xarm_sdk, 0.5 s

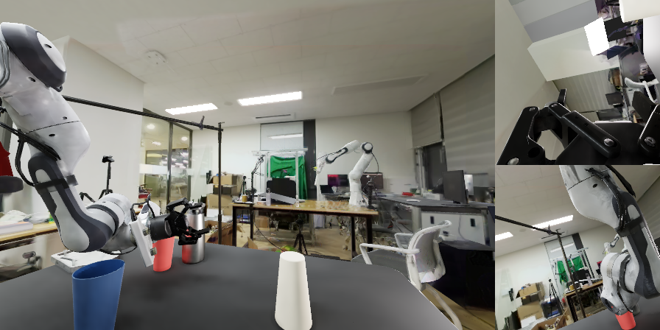R 550 34 221, 39 -89 23, 36 -7 -93, 87. Camera 82 -324 340, 91 42 8, 42 -91 1
arm.set_servo_cartesian([550.3, 34.1, 221.4, -76.4, 17.0, -152.1])
arm.set_gripper_position(848)

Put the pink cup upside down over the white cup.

arm.set_servo_cartesian([539.1, 105.3, 208.1, -79.8, 4.8, -145.3])
